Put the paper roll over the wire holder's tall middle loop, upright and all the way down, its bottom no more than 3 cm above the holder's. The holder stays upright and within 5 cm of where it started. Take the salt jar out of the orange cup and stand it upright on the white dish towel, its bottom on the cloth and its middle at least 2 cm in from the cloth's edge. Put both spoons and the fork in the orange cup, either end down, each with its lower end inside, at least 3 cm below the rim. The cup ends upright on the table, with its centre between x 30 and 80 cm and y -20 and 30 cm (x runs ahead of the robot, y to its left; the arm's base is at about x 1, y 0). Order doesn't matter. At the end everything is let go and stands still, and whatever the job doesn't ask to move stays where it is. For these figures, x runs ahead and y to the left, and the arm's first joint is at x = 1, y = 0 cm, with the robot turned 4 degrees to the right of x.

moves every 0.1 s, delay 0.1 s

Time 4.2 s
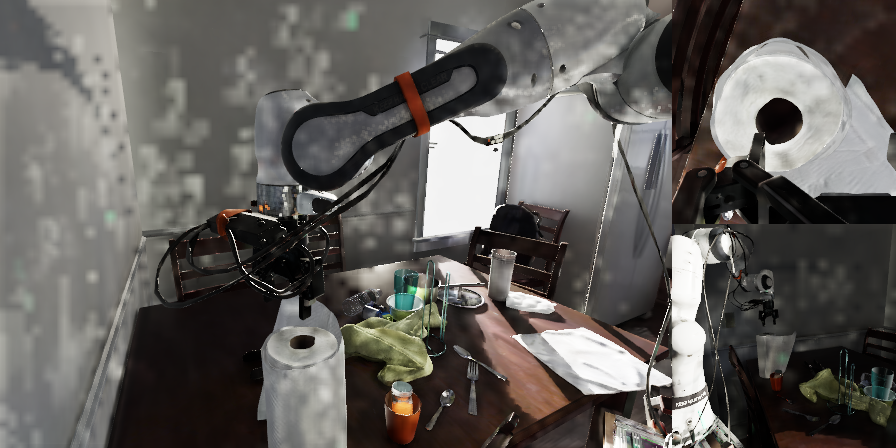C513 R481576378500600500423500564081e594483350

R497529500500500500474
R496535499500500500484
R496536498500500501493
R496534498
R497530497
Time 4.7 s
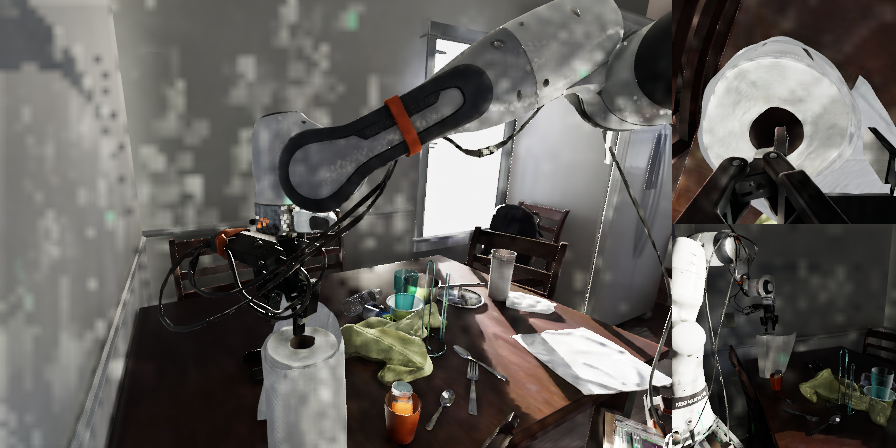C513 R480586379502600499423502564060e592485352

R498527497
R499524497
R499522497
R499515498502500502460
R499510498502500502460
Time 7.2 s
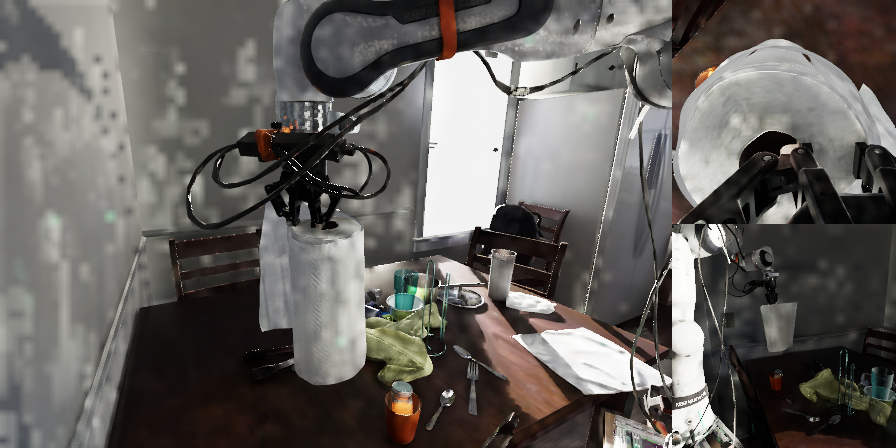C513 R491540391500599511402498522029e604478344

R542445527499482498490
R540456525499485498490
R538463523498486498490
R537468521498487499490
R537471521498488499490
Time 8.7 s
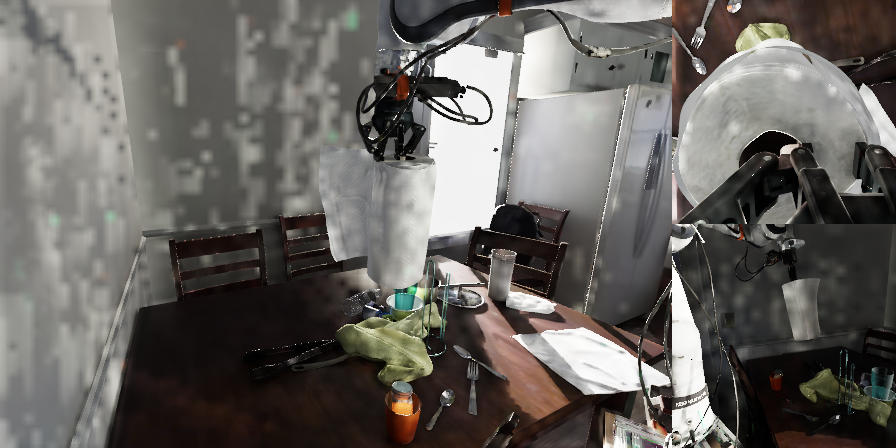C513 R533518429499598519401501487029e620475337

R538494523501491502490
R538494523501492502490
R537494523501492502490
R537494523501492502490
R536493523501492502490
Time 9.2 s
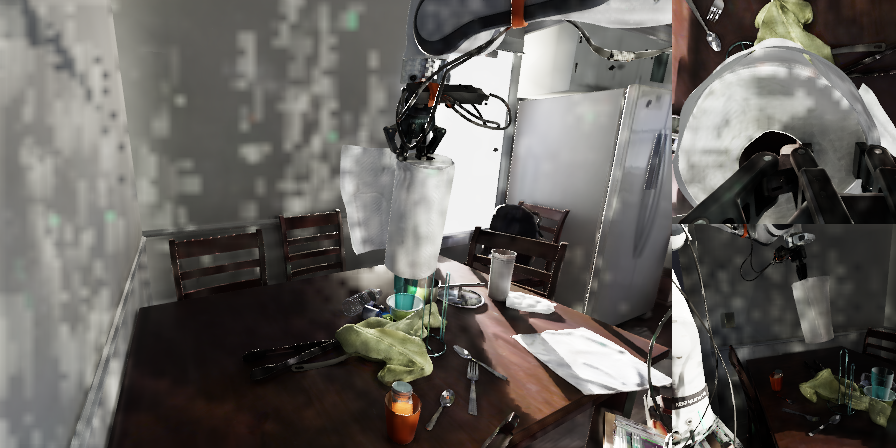C513 R547519441497598522402501481029e624474336

R536493523501491502490
R535493524501491502490
R534493523501492502490
R524492515500493502490
R520492512500493502490
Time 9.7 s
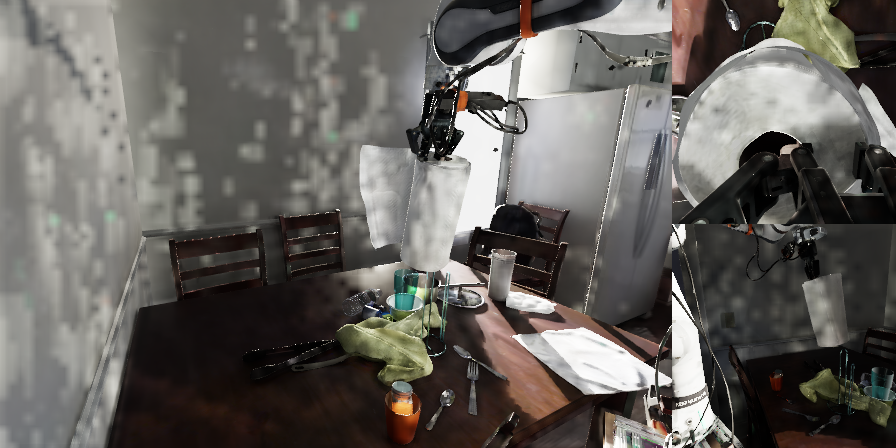C513 R559519451496597523403502476029e626474336

R516492510501493502490
R515492511501494502490
R515492510500494502490
R513492508500495502490
R510492506500495502490
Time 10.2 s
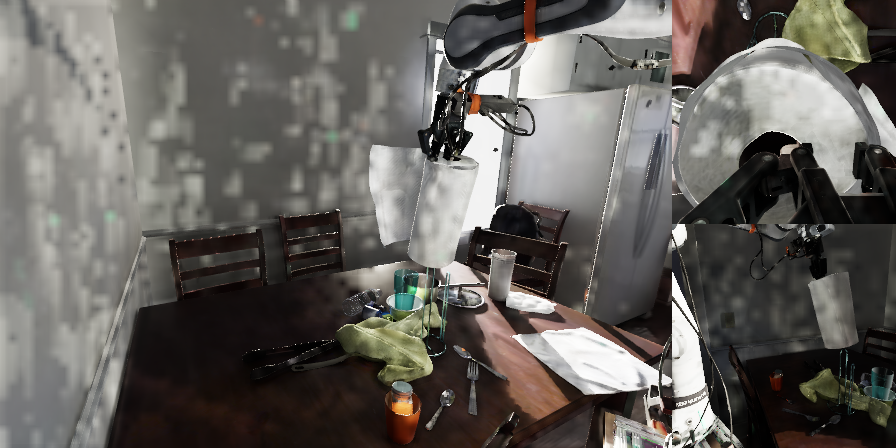C513 R565519456495597524404502472029e627474336

R507492505500495502490
R506492504500495502490
R506492505500495502490
R506492505500496502490
R505493504500496502490
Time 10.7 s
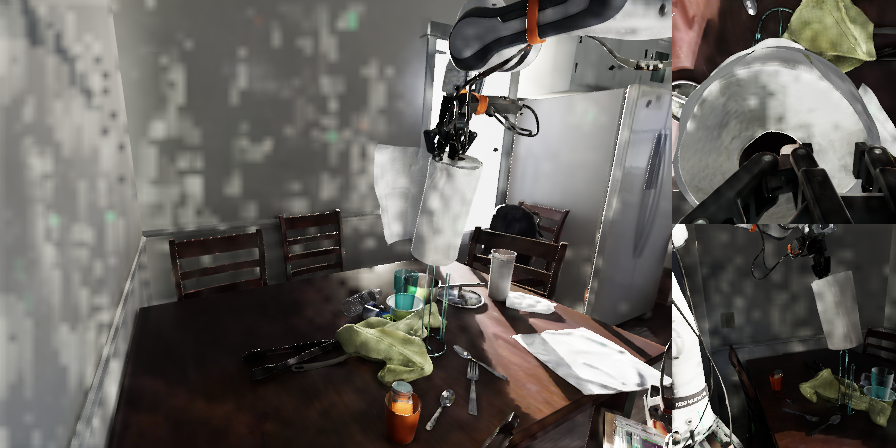C513 R568519458494597525404501471029e627474336

R503493503500496502490
R500493501500496502490
R499493500499496502490
R499492499499497502490
R499492499499497502490
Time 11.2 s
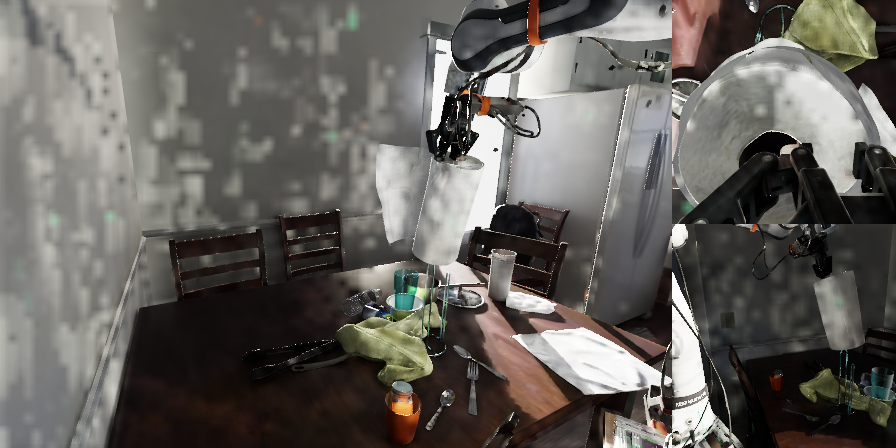C513 R569519459492597525405500470029e627474337

R500492500
R500492500
R499493499
R499496498
R499498497
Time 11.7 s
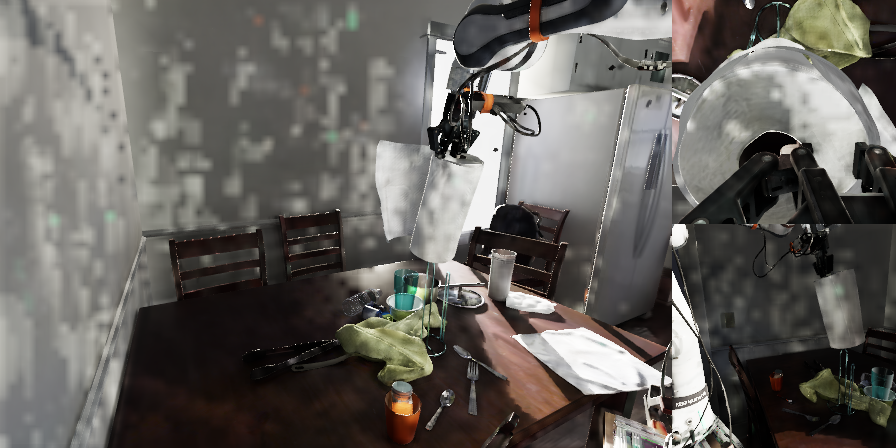C513 R569517460490596525405499468029e627474336

R500500497
hold
hold
hold
hold
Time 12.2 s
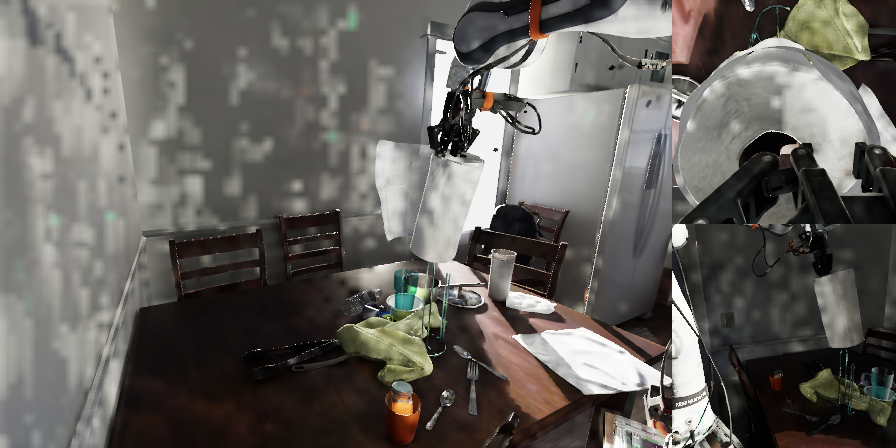C513 R569517459491597524405499468029e627474336

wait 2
R499508500
R499516499
R499523499
R499528500
R499530501
R499530501
R500529501
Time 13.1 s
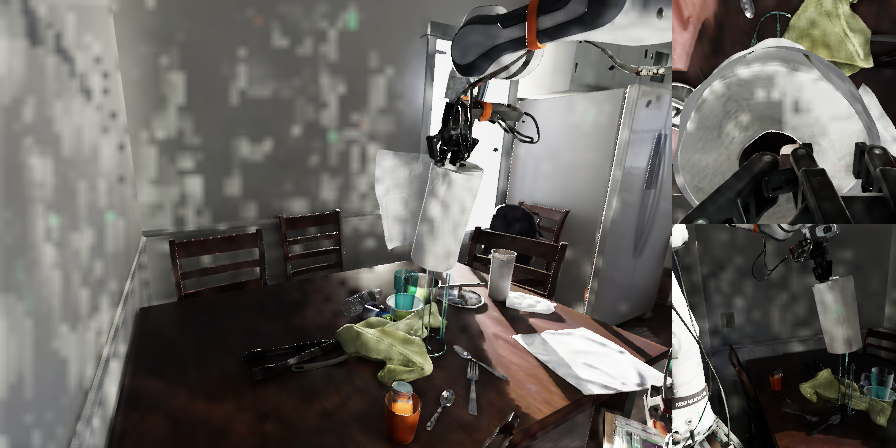C513 R569524458492597522405499467029e627474337

R500528501
R497526509499500499490
R495526515495500498490
R492530524490500496490
R489533531487500495490
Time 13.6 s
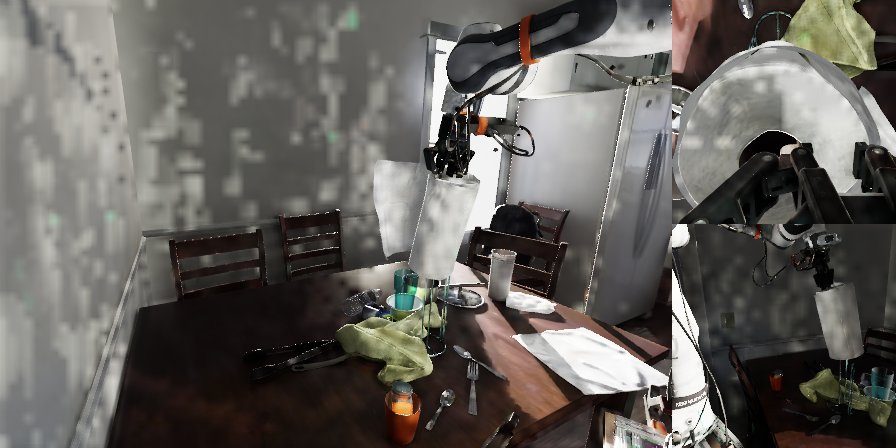C513 R568529461492597522405500468029e625475341

R486544535483500495490
R485554537481500494490
R487557537484500495490
R489550534489499496490
R493544523493499497490
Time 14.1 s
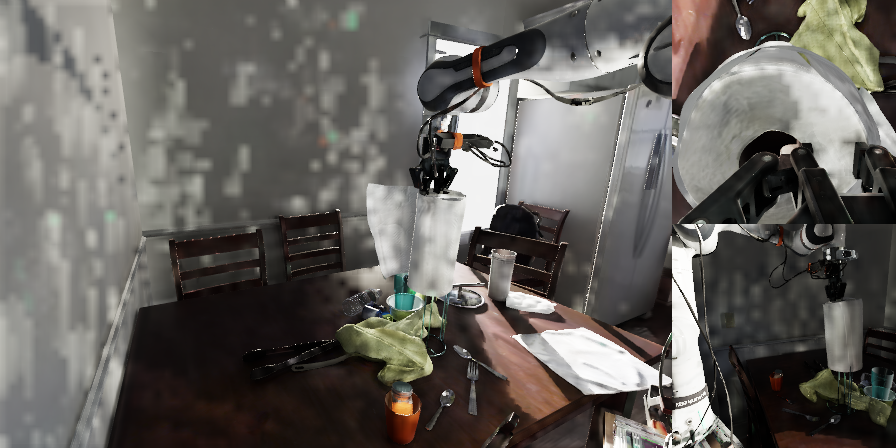C513 R564546472498600503405499468029e615479358

R496541513497499498490
R498540506
R498541504
R499546501
R500549499
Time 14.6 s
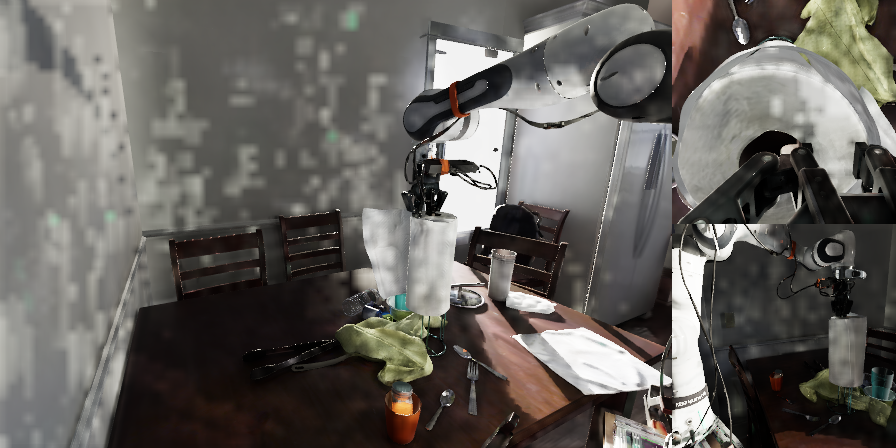C513 R563564475500600499405500468029e611483367

R500551498
R500549498
R499537497
R499532497
R499527497
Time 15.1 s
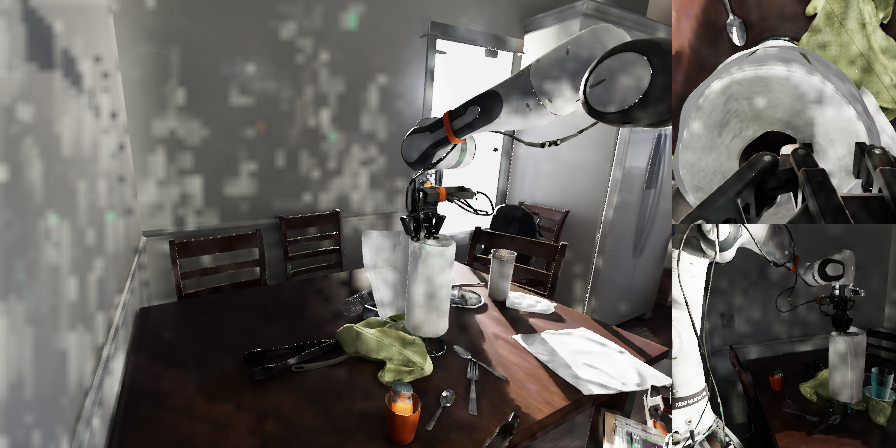C513 R563579475501600499405500468029e610484369

R499525497
R499522497
R498519497
R498517497
R498515497
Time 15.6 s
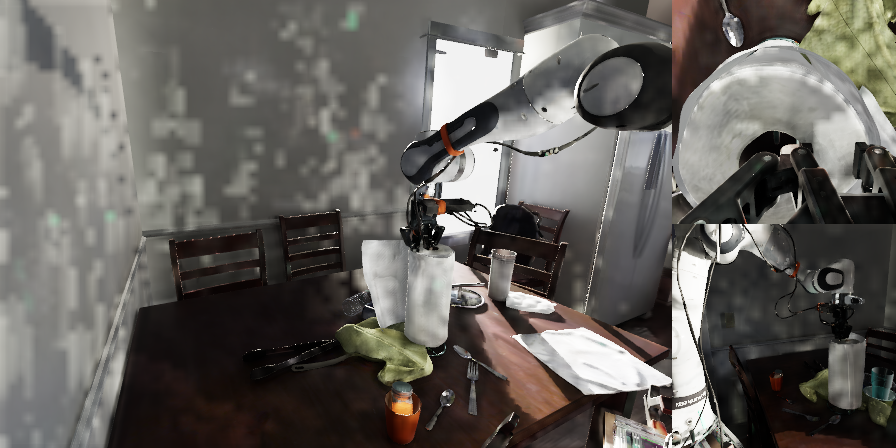C513 R563585475501600499405500468029e609485370

R498512497
R499512498
R499512498
R499513498
R499512498
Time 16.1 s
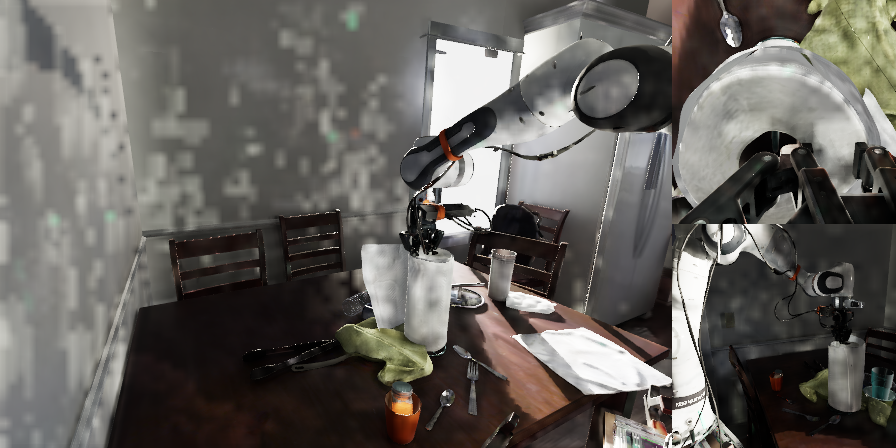C513 R563588475501600499405500468029e608485371

R499509497
R499506497
R499504497
R499504497
R499504497
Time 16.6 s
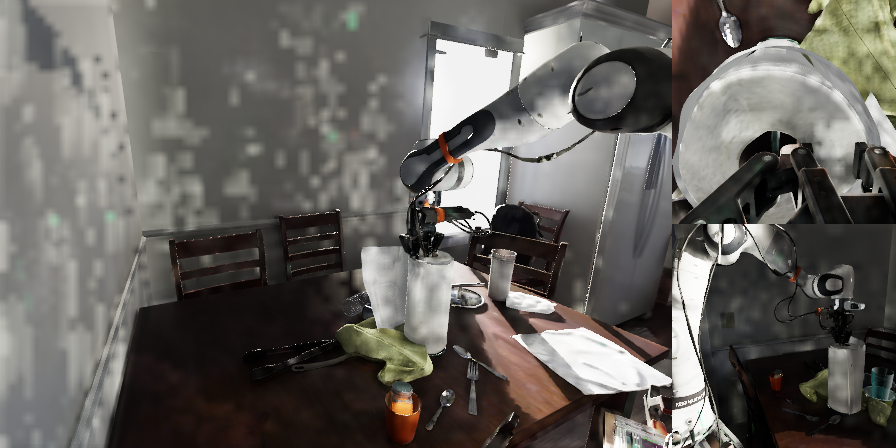C513 R563589476501600499405500468029e608486371

R499503497
R499501496
R499499497
R500498497
R500498497
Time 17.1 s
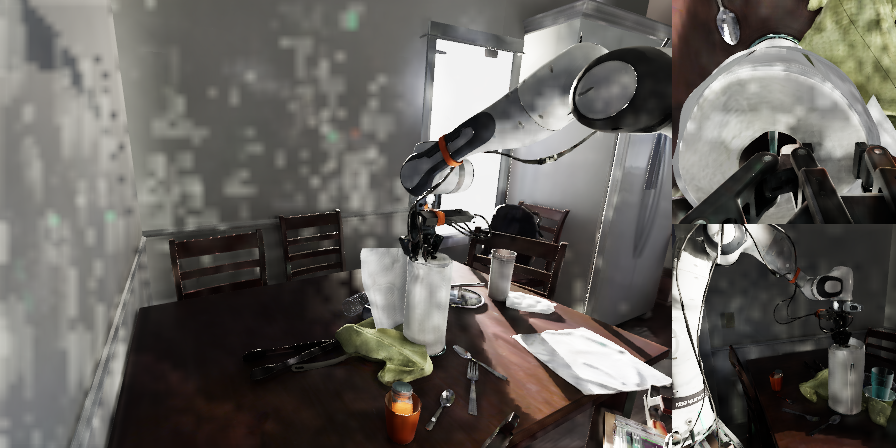C513 R563591475500600500405500468029e608485371

R501498498
R501498499
hold
hold
hold
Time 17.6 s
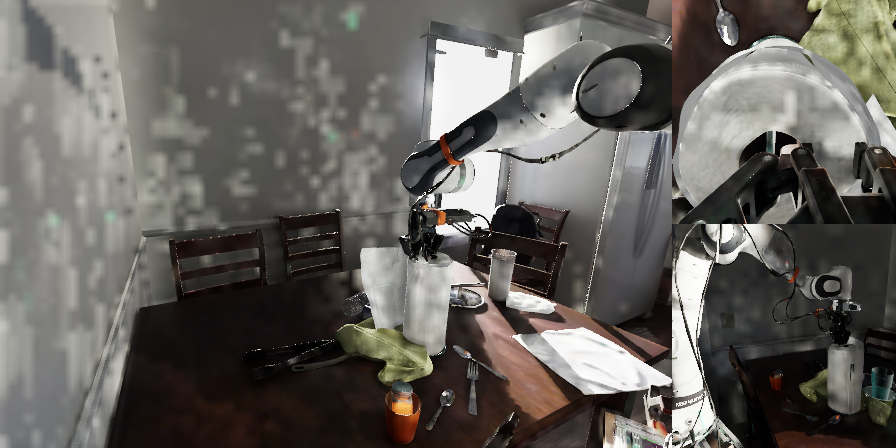C513 R563590474500600500405500467029e609485370

hold
hold
R501500501500501500514
R500499501500500500514
R500499501500500500514
R499499500500500500509
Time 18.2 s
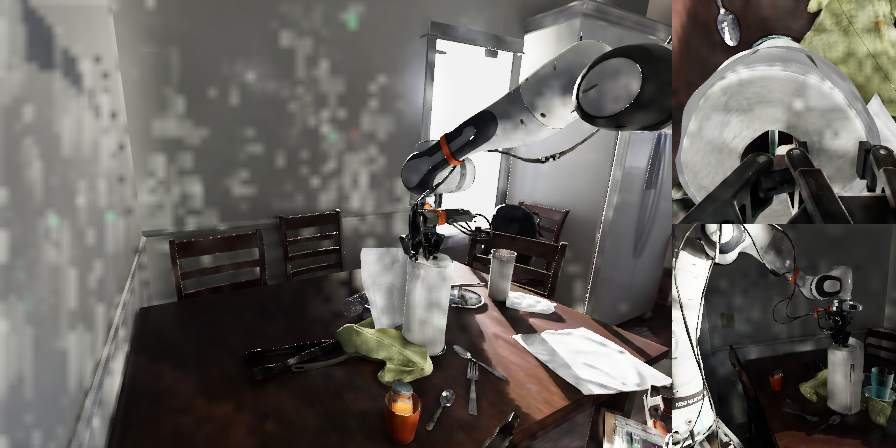C513 R563590475500600501405500468043e609485370

R499486500
R500473500
R500454499
R500439497
R495449485498501499526
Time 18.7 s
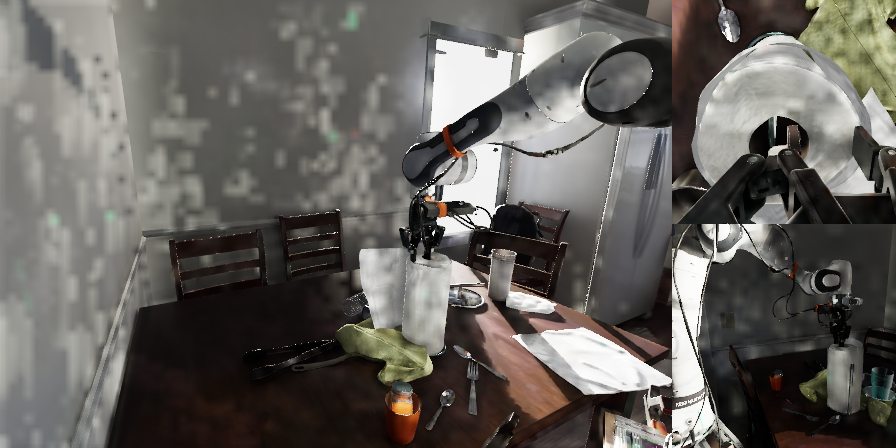C513 R562580475499600501405499467043e610483367

R491467474498501499526
R487492465498501499524
R485510459498502499515
R486520456497502498506
R486522456498502499500
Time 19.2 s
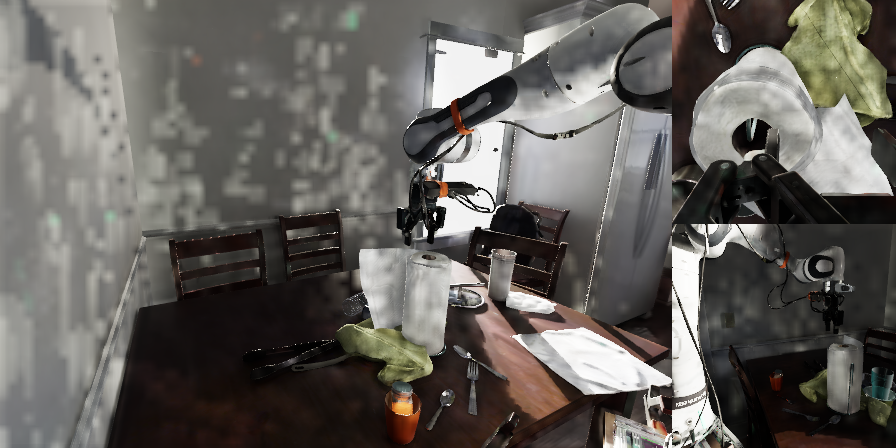C513 R557574462498600499406498466070e613480359

R487521457
R487520457
R487519457
R487518457500503500500
R488519457
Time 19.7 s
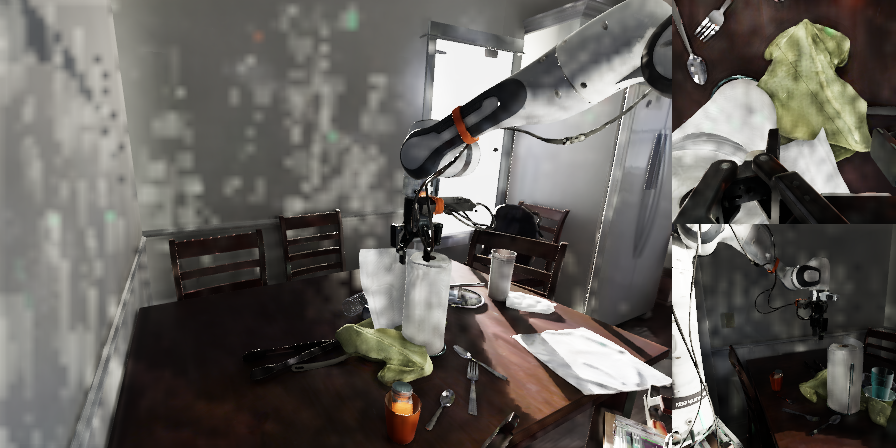C513 R551581447498600498406498466069e614478353

R488519458499503500500
R488522459498502501500
R488524461497502501500
R489526462497502501500
R490526462496502500500
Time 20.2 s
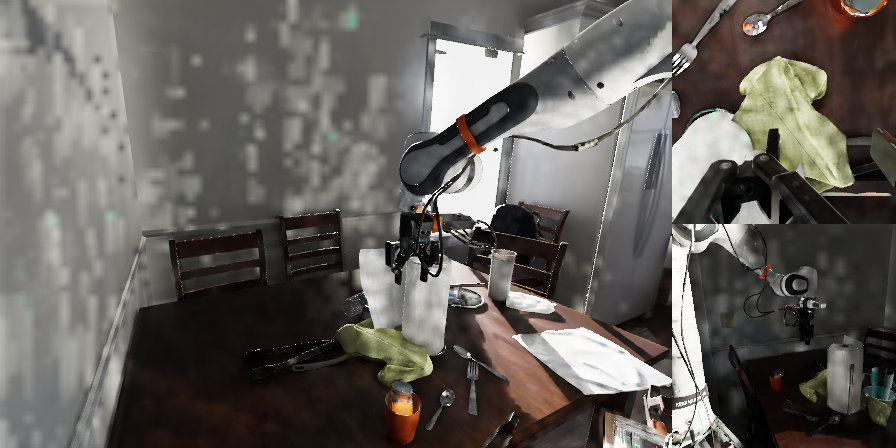C513 R546590433497600493406495466069e615477349

R490525461496502500500
R490524461497503500500
R490523460497503499500
R490522460497503499500
R490521459498503499500
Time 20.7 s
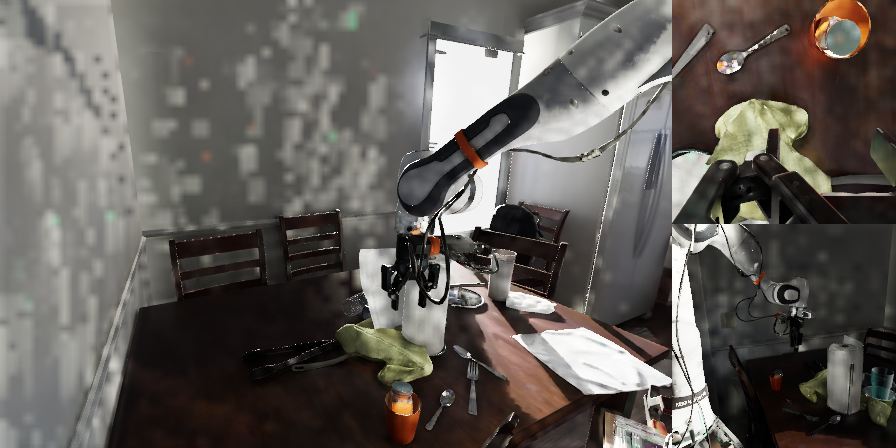C513 R543598420497599488406494467069e614476348

R490521459498503499500
R491521459498503499500
R491520461498503499500
R494515472499503499500
R495516478499503500500
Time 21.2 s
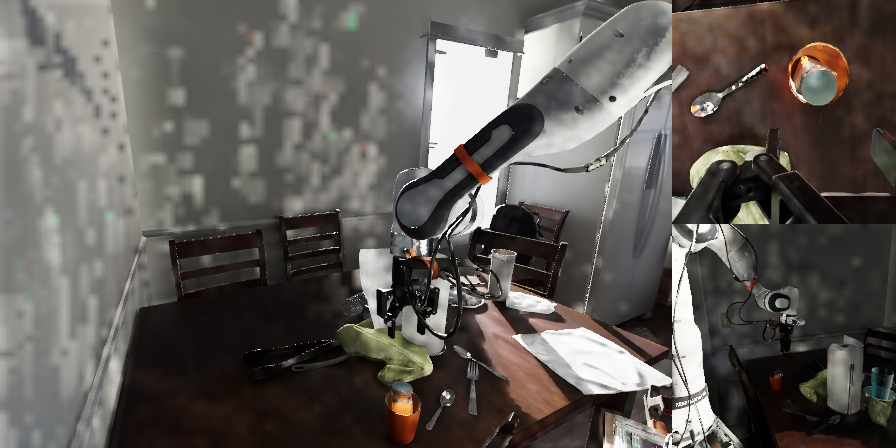C513 R539606405498599484405493468069e613476346

R496516483499503500500
R496517484
R495517486
R495517489
R495516493
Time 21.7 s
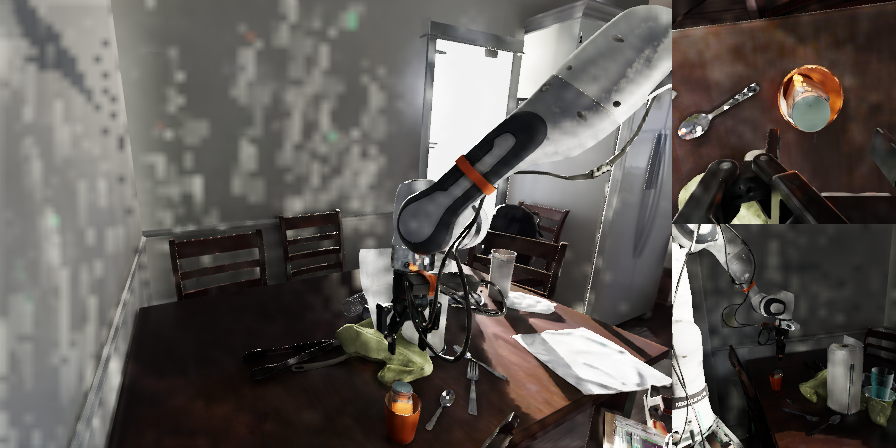C513 R539610400497599484405492469069e613476346

R495516496
R495516497
R495516497
R494517497
R494514497
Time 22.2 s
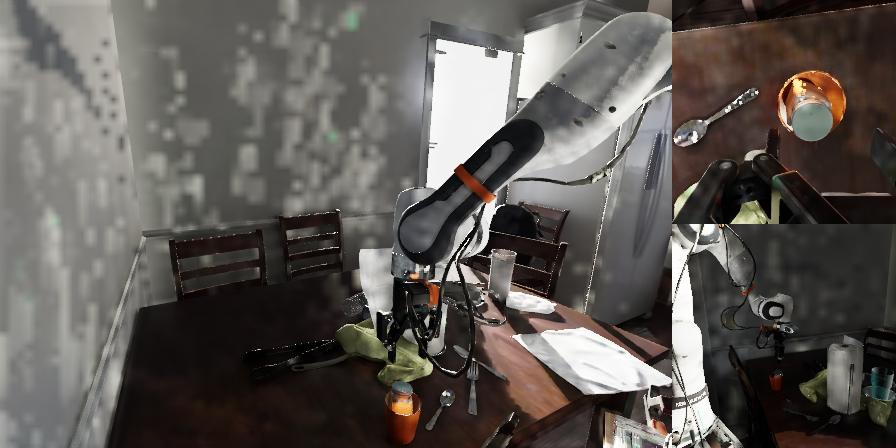C513 R539614399497599484405492469069e611477347

R494511497
R495508498
R495506498
R496505499
R497503500
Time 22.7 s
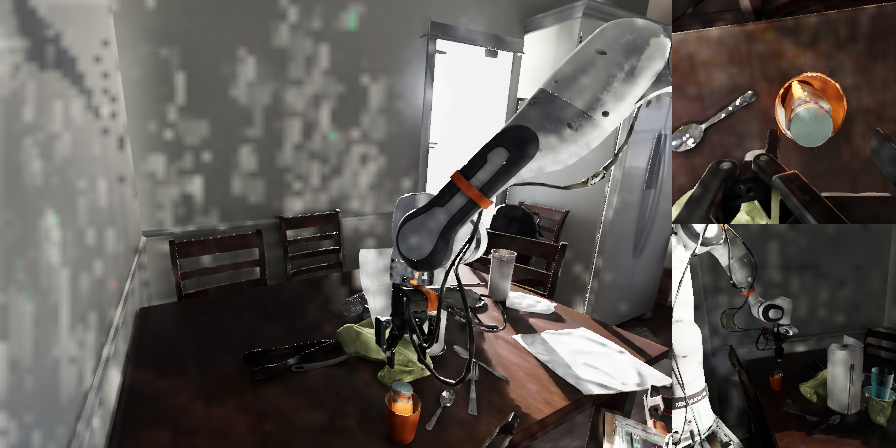C513 R538616398497599484405493470069e610477348

R498501502
R499500503
R499499504
R499499503
R499499501
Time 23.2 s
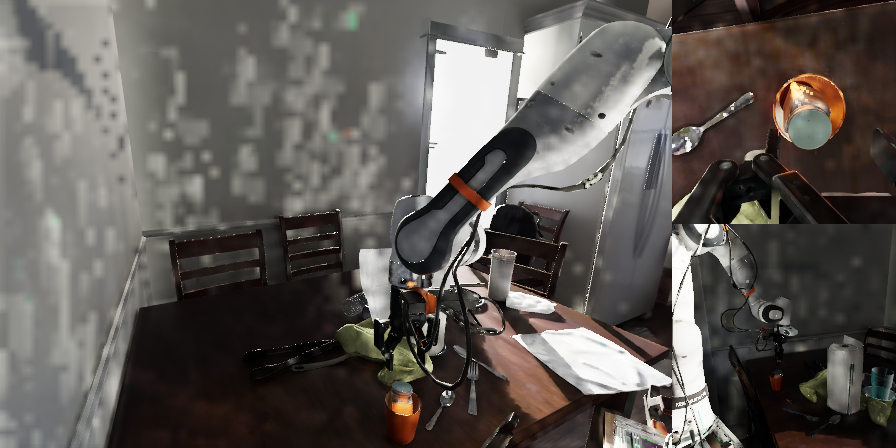C513 R538617399497599484405493471069e609478349

hold
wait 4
R501509500
R501518500499500500500
R500527501
R499533502499500502500
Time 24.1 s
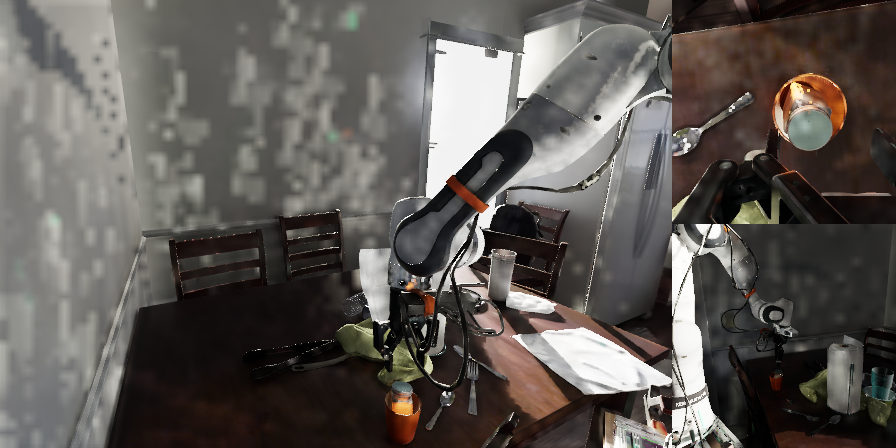C513 R538621398498599483404493472069e607479351

R498532502
R499528502
R499523502
R498520502
R498518502
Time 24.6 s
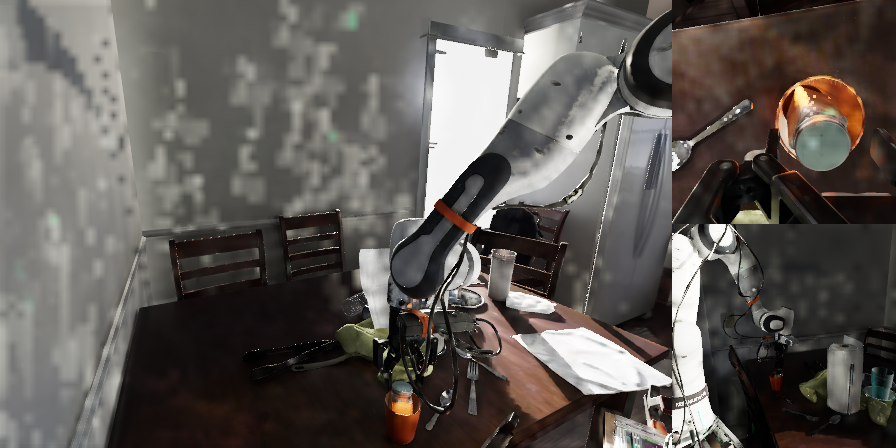C513 R538630398497598482404492472069e602481356

R498518502
R498509503501499502460
R498501503501499502460
R498496503501499502460
R498495502501499502460
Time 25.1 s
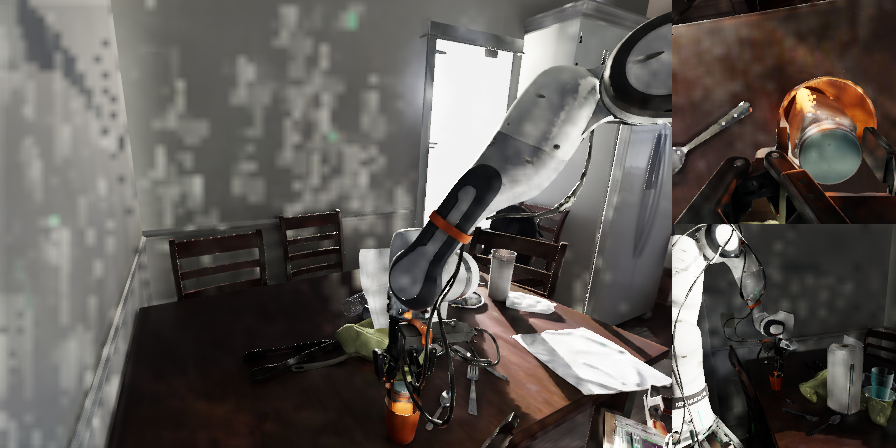C513 R538634399497598482404492472046e600483359

R499496501501499502460
R500497501501499502460
R500486501501499502460
R500476501501498502460
R500461501
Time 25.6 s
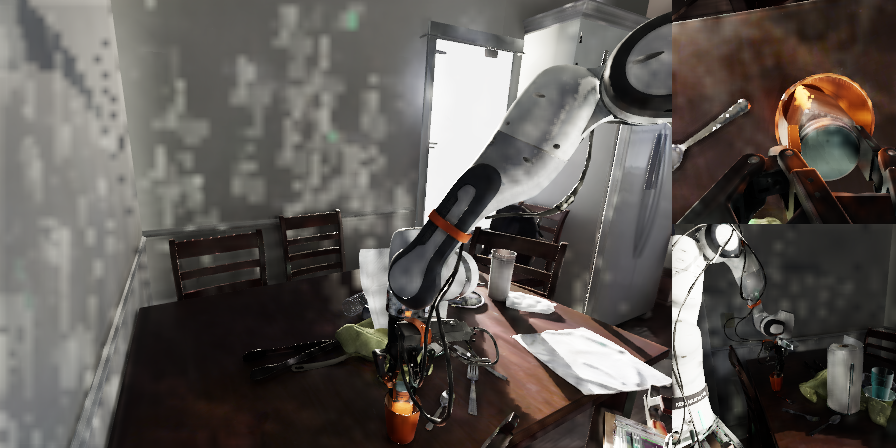C513 R537633399497598482404492472043e601482357

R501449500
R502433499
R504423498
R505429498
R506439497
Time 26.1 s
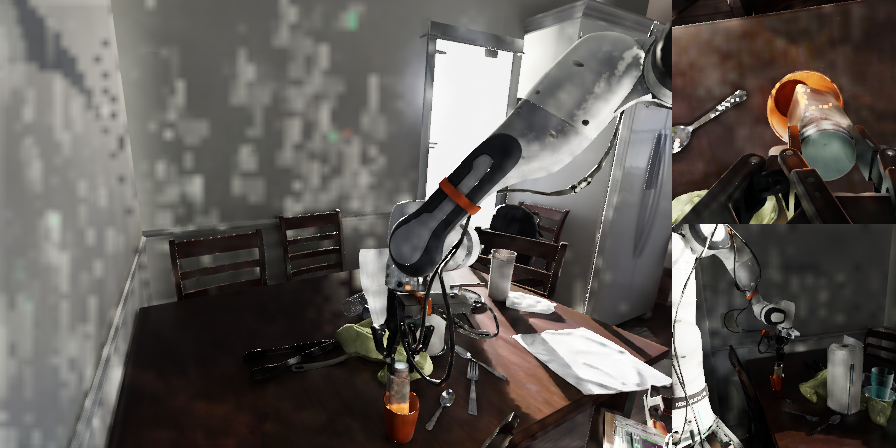C513 R536614400495598482405490471033e608478350

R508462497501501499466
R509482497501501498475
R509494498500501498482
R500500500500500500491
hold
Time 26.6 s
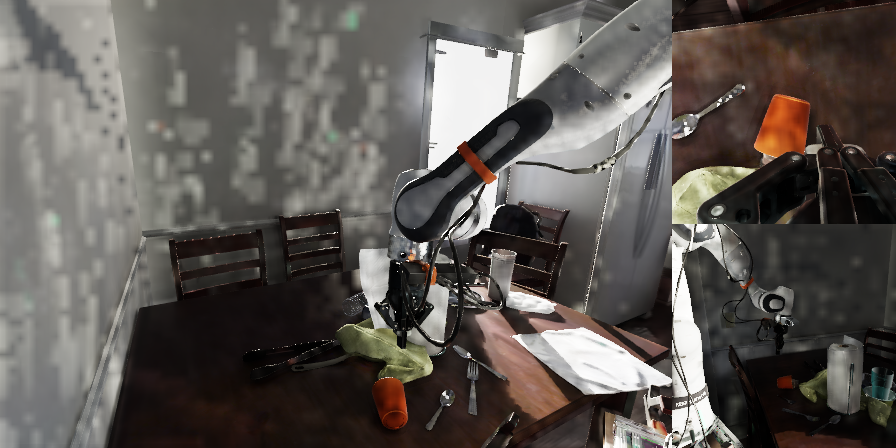C513 R536604399494598482405489470000e614476343

hold
hold
R500506503496502498540
R499512506493504496540
R499521511486507493540
R498529516481510491540
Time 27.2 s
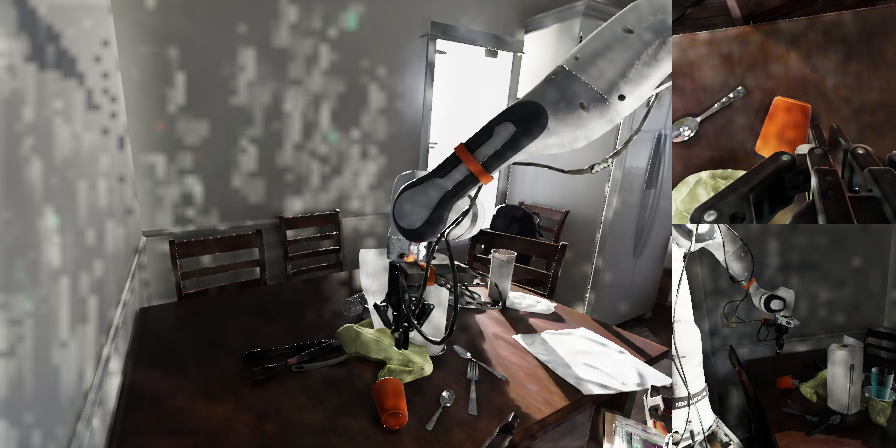C513 R536606399496598478404490473019e611477348

R497535521478511491540
R496538524476511490540
R495539524476511491540
R493536522477510492540
R493528518482508494535
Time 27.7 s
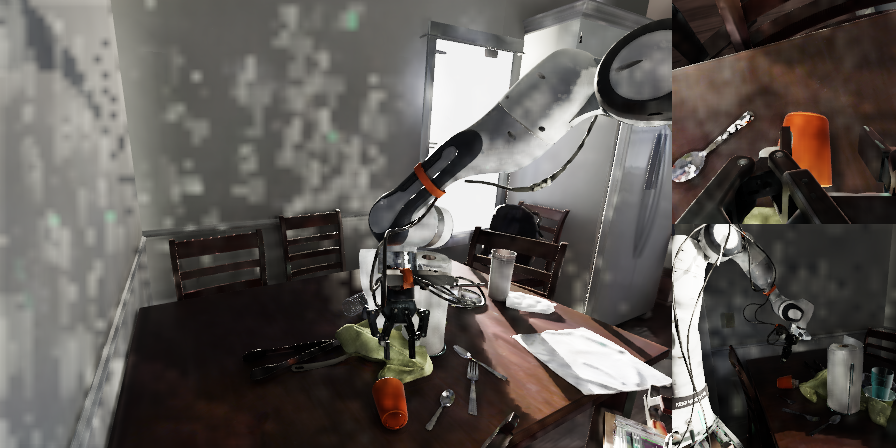C513 R536620406501587451401495488066e600487367

R493522515484507495526
R494517512487506495517
R495512511488505496509
R497510510490505496500
R498509509491504496500
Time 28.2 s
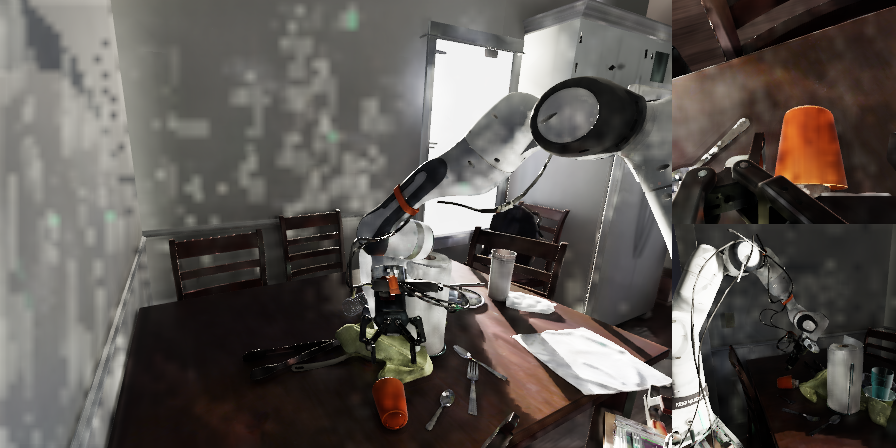C513 R535626409501579439400496494088e594496379

R499505507494503497500
R499505506494503497500
R499504506494503497500
R500505506494504497500
R500505506494504497500
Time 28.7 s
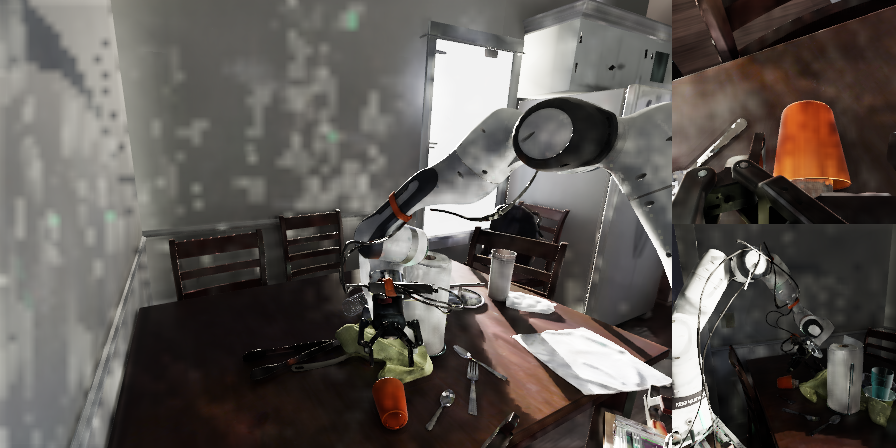C513 R534628411500575433400497496088e592501384

R501504505496503497500
R501502504497502497500
R501499502498502497500
R501498501499502497500
R501497501499502497500
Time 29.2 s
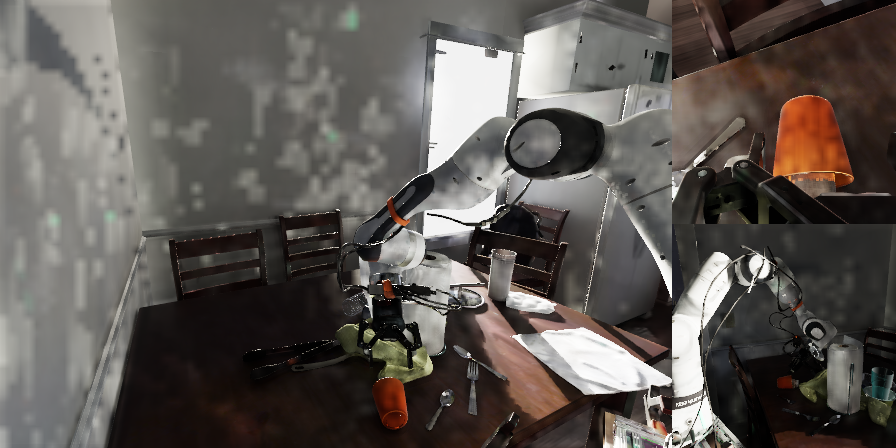C513 R534630412499573431400497498088e592504386

R501497501499501497500
R501498501
hold
hold
hold
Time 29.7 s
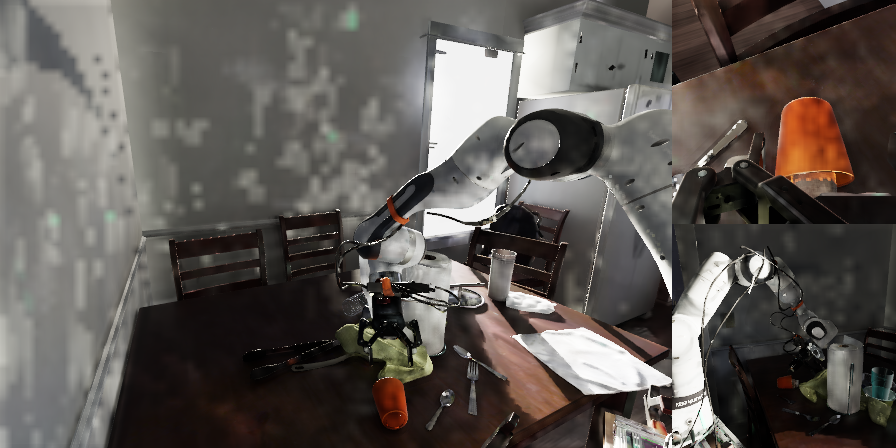C513 R534629412500572430400499499088e592504386

hold
hold
hold
hold
hold
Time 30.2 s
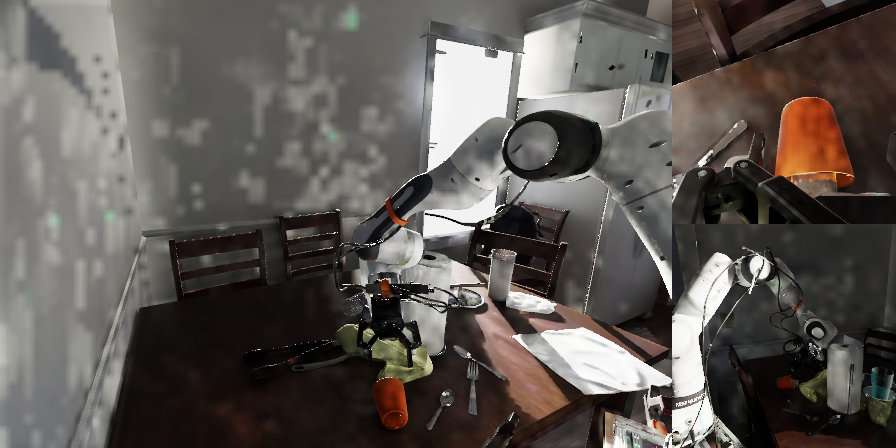C513 R534630412501572430400500499088e590506387

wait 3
R501508497
R501517494
R500527492
R499534490
R499535490
R498533489
R498528490
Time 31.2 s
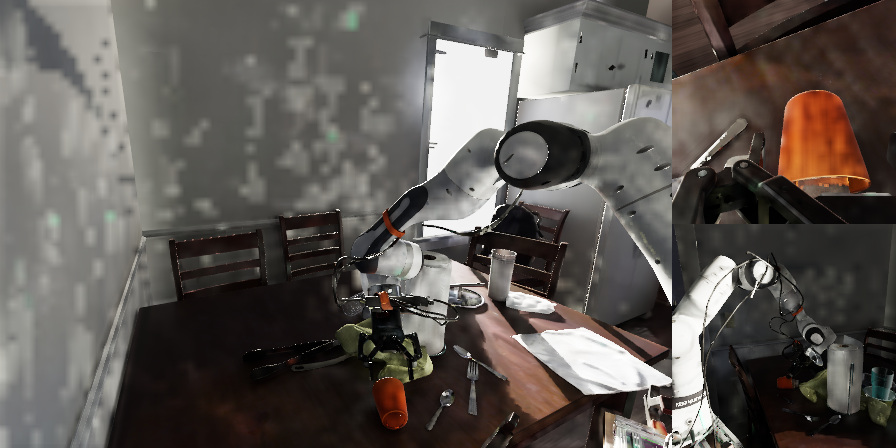C513 R535639410502571430400502499088e589509389

R498525490501499503500
R498522491501499503500
R498520492501499503500
R498519494502499503500
R497518496502499504500
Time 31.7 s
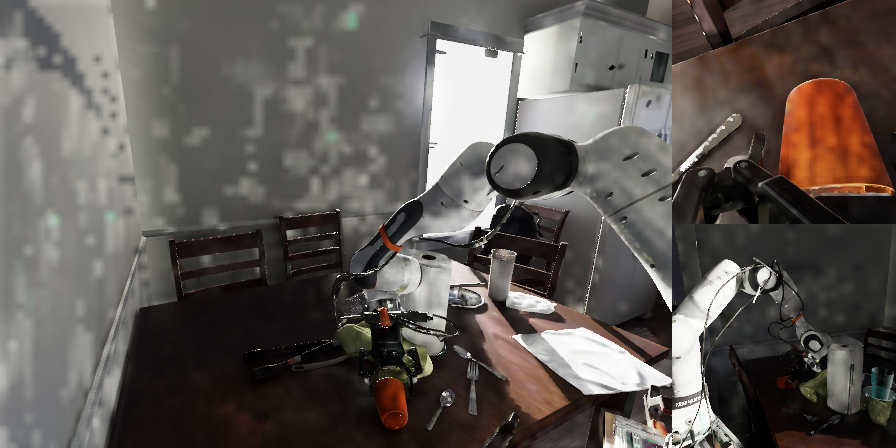C513 R535647408503571430400503499088e587513390

R497512497502499504460
R497507497501499503460
R497504497501500503460
R497502498501500503460
R497503498501500503460
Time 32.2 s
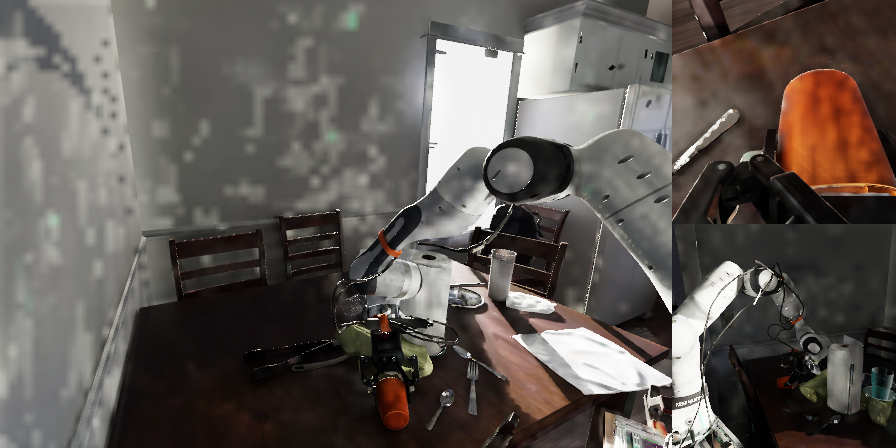C513 R535649407503571430400503498073e586514391

R497503498501500503460
R497503498501500503460
R497503498501500503490
R498501497506502502490
R498498496510503502490
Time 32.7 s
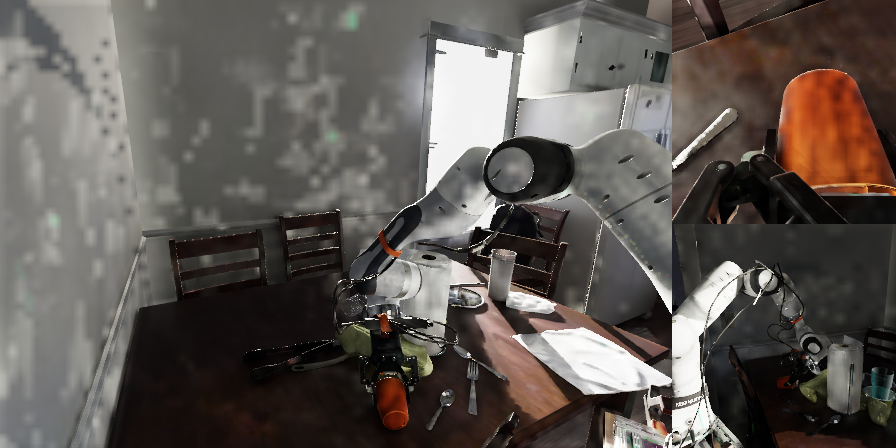C513 R534649407502573431400501498073e587511389

R499495494517506501490
R500491492521508500490
R502487490524510498490
R503483487525511497490
R505479486524512496490
